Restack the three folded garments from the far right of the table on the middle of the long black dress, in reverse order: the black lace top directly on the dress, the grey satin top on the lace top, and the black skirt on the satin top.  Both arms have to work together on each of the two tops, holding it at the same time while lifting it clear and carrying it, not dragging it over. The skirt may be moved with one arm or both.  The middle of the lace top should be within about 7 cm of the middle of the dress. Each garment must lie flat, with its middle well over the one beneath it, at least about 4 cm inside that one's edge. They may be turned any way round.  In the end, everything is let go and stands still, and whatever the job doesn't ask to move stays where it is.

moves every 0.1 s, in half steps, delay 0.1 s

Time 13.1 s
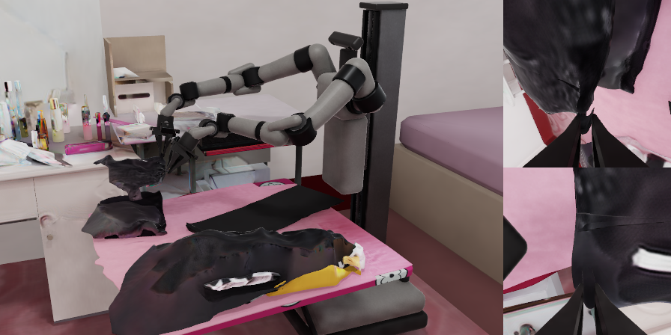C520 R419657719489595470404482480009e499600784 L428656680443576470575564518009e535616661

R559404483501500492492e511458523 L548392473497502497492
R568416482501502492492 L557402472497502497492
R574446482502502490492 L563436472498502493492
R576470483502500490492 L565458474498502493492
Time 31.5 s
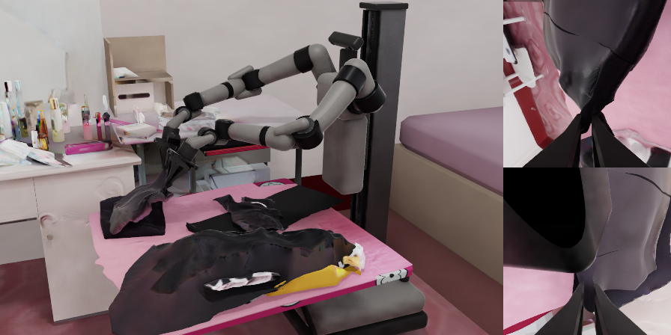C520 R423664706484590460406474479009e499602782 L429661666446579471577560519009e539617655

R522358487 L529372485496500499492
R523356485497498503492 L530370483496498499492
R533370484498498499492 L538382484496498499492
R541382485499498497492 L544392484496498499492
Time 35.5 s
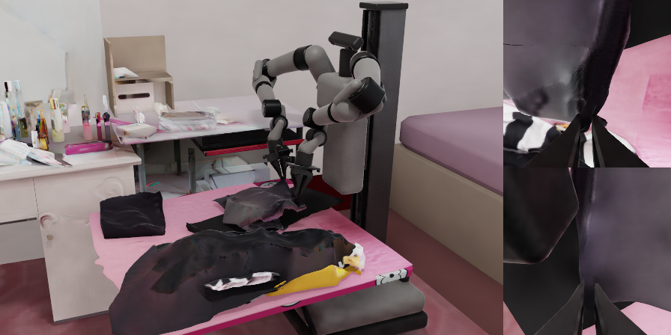C520 R526681716522592468404516478009e512600806 L534679676483596478595522524009e576586634

R497512486496496505492 L496524492
R497516486494498504492 L495524492
R500518487 L496524494e483506505
R500512489e493492485 L496518494e483496507
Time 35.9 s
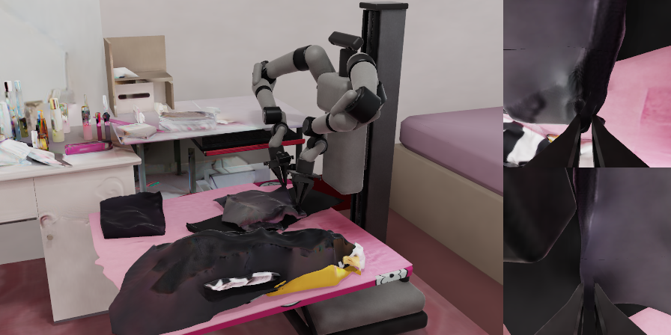C520 R527687716522592468404516478009e511602804 L536686676484596478595522524009e574592633

R496508488e492486482 L490510492
R490500488498498506492 L484506492
R490492486496498505492 L488502491
R493496489 L489502494
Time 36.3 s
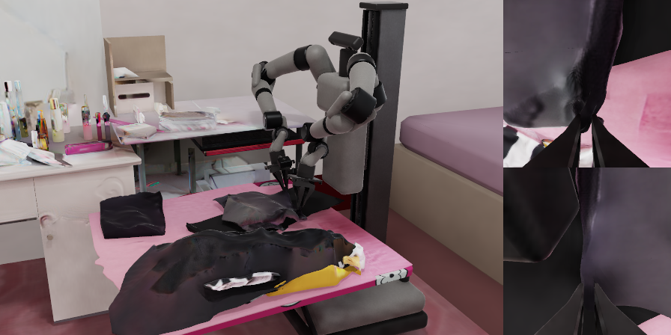C520 R528691716522592468404515477009e510602802 L536689676484596478595522524009e572593634

R493498489 L489502494
R493500489 L491506495
R493500489e494490487 L489506494
R493500489e494488487 L489506494e494496504
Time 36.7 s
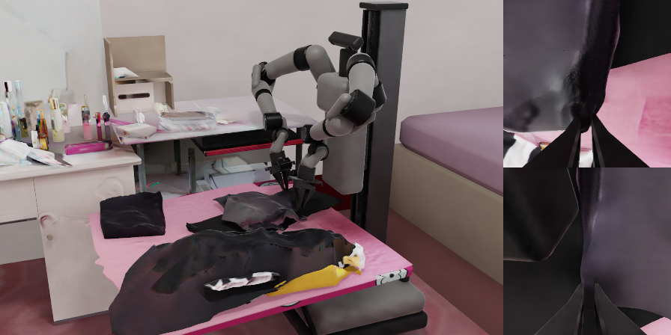C520 R528692716523592468404516478009e510602802 L537691676484596478595521524009e571594634

R493494489 L488500493e494492504
R491492488 L486494493
R493490489 L488492493
R493490489 L488492493
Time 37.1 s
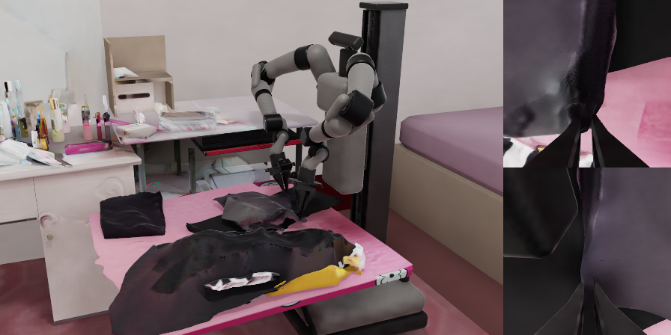C520 R528693716522592468404515477009e510601801 L537692676484596478595521524009e570594635

R493490489 L488492493
R493490489 L488492493
R495492490 L489494494
R496494492 L493496495
R498496493 L494498498
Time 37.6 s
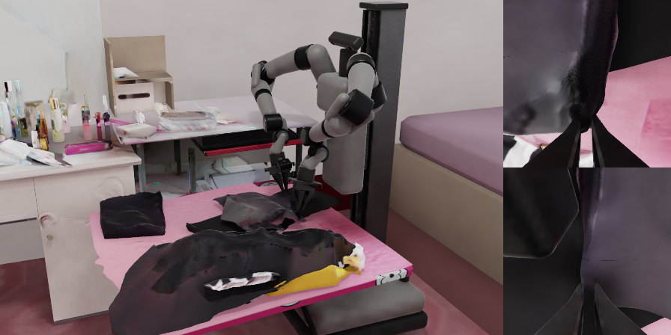C520 R527692716521592467404514477009e509601801 L536692676483596477595523523009e570594635

R499496496 L496498499
R499498496
R501498496
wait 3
R503498499500500500522 L497498501501500498522
R503496499500500500522 L498496499501500498522
R500476500500500500518 L498476499500500500518
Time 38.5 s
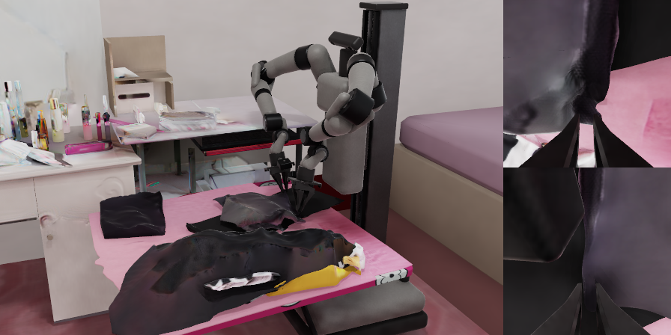C520 R528692715522592466404514476019e509600801 L535691675482596477594524523019e570593635

R488462509 L507462498
R452442508502502505500 L483442489
R416436510505504510500 L455432477498498499500
R400452513505506515500e516436508 L432444476496498505500
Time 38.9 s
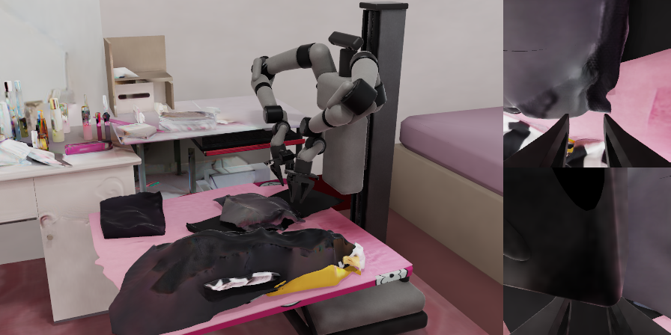C520 R527682713524591465405515474029e510595801 L531683675481596478594524523029e572585636

R409474516503506514500e515452505 L435466481495498507500e487458523
R408484518504508512500 L444486484497500503500e478472520
R438492518504506508500 L469490493
R433494514502506511500 L467496492497500501500
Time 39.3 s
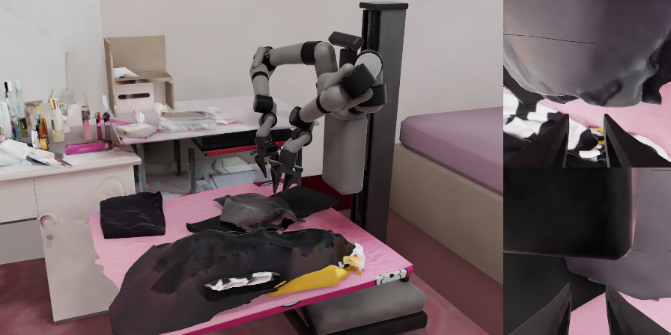C520 R513676713517592466404509475029e512587802 L518675672475594477593530522029e570576640

R421494512502506513500 L451498493499498504500
R400490513503506516500 L433496491498500506500
R427492514502504511500 L461502496
R431494513502504511500 L463506497500500500500
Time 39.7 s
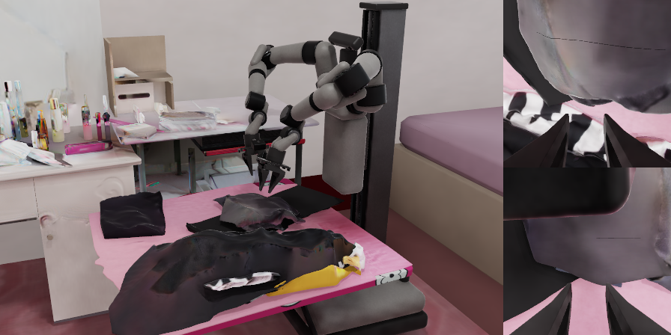C520 R500675714511593465403503476029e512585802 L506673670471592475591535521029e567576641

R421496512502506513500 L448504496499500504500
R400494513501506515500 L432502493498500506500
R431496509500504511500 L462508499
R433498508502504511500 L462512499500498500500
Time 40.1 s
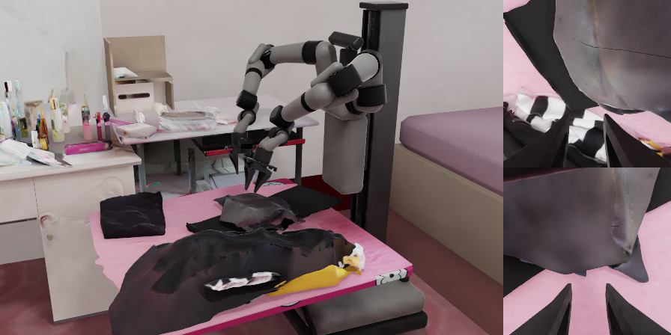C520 R487674714505593465403496478029e512585801 L494671669466590475590540520029e562577643

R424500504502504511500 L450514497499498502500
R406500507502506513500 L434514495499500504500
R435502509501504509500 L460514500
R440506508501504509500 L460516500500500500500
